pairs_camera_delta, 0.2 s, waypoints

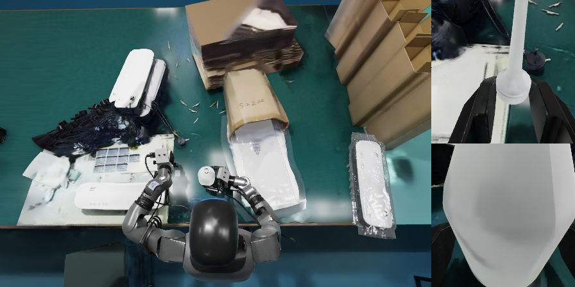R -39 152 995, -95 -12 30, 25 -87 42, 81. L -210 42 963, -8 -58 81, 99 -10 3, 26. Camera 1007, -1 -42 -91

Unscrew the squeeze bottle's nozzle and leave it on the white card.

R: position x=+14 y=+2 z=-5 rotation rx=+0.3 ry=-0.1 rz=+0.0 grip=+1 | L: position x=-38 y=-13 z=+13 rotation rx=-0.4 ry=-2.9 rz=-6.4 grip=-26
